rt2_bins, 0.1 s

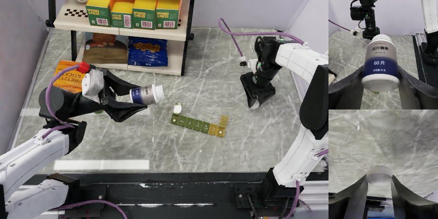R 329 -324 60, 0 -1 -100, 25 -97 1, 38. L 227 83 275, 16 -97 17, -99 -16 0, 50. Camera -52 32 755, 45 -2 -89, -1 -100 2

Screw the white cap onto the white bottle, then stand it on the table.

0 125 133 136 135 122 130 255 121 119 127 128 128 119 231
